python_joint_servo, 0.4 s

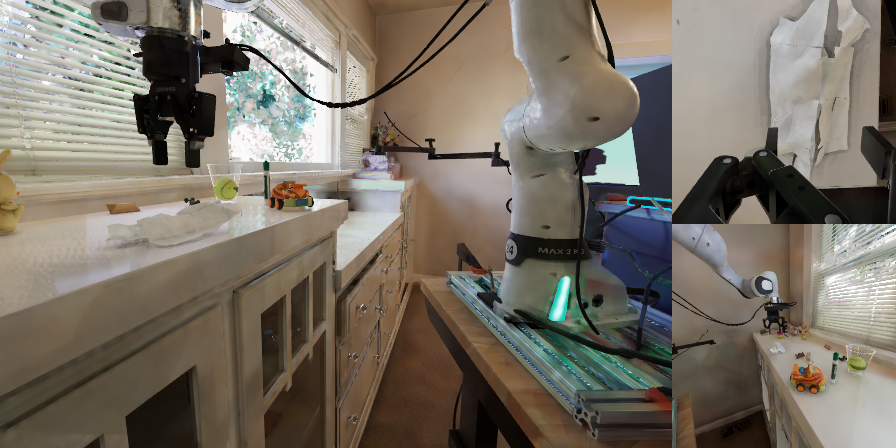R joints -3 9 10 -108 -4 120 -54, 608 58 114, 4 -3 -100, -90 44 -5, 65. Camera 377 579 113, -2 -98 -17, -100 2 0
arm.servo_j([-0.057, 0.158, 0.172, -1.888, -0.079, 2.100, -0.951])
arm.gripper.move(0.065)

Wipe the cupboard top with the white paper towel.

arm.servo_j([-0.073, 0.132, 0.189, -1.873, -0.066, 2.062, -0.959])
arm.gripper.move(0.066)
